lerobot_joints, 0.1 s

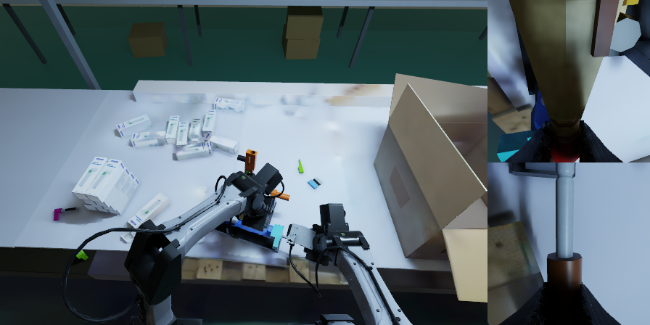R joints 2 67 41 -45 -7 -71, 245 -199 89, 33 14 -93, 92 -29 28, 20. L joints -41 106 92 -61 6 -114, 297 -49 143, 12 -24 -96, 94 -29 19, 20. Camera -53 -8 872, 62 3 -78, 4 -100 -1
{"right_j1.pos": 2.3, "right_j2.pos": 67.0, "right_j3.pos": 41.5, "right_j4.pos": -44.6, "right_j5.pos": -7.3, "right_j6.pos": -71.3, "right_grip.pos": 21, "left_j1.pos": -41.2, "left_j2.pos": 106.1, "left_j3.pos": 91.9, "left_j4.pos": -60.9, "left_j5.pos": 5.7, "left_j6.pos": -113.7, "left_grip.pos": 22}

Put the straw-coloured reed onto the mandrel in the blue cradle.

{"right_j1.pos": 2.3, "right_j2.pos": 67.0, "right_j3.pos": 41.5, "right_j4.pos": -44.6, "right_j5.pos": -7.3, "right_j6.pos": -71.3, "right_grip.pos": 0, "left_j1.pos": -41.2, "left_j2.pos": 109.0, "left_j3.pos": 90.1, "left_j4.pos": -60.6, "left_j5.pos": 5.7, "left_j6.pos": -113.7, "left_grip.pos": 0}
